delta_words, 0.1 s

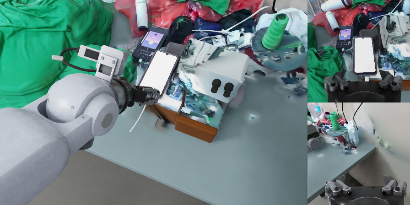R 706 478 87, -27 58 77, 94 -1 34, 90. L -34 560 339, 25 77 59, 92 -1 -39, 86. Camera 731, 0 89 46, 100 0 0

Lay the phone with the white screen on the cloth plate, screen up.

L left 4 up 1 away 2 tipaway 0 open 1
